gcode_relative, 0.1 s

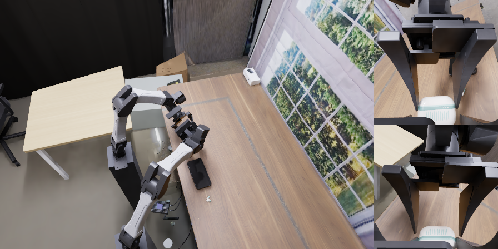R 418 207 109, -5 90 -44, 86 26 44, 58. L 416 238 103, 38 -85 -37, -88 -22 -42, 74. Camera 191 -502 1197, 16 57 -80, 96 -27 0

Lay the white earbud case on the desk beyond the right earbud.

T1 G91 G1 X0.5 Y-3.4 Z2.3 A0.0 B0.0 C0.0 S16.9
T2 G91 G1 X-4.7 Y9.0 Z4.5 A0.0 B0.0 C0.0 S73.6
